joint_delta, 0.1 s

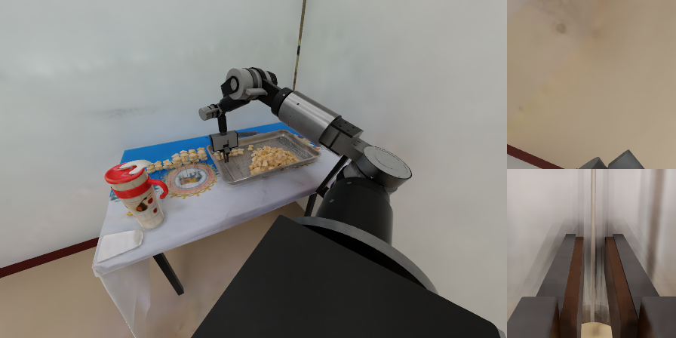R joints 15 79 -86 -42 -8 -64 24, 714 -646 12, 0 0 -100, 51 86 0, 8. L joints -12 52 -54 -99 -124 146 5, 415 539 304, -2 -1 -100, -100 0 2, 74. Torso joints 474. Base. Head -55 36. Camera 105 -46 556, 46 -67 -59, -82 -57 0

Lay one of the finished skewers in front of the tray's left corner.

R500500500500500500500492 E500500
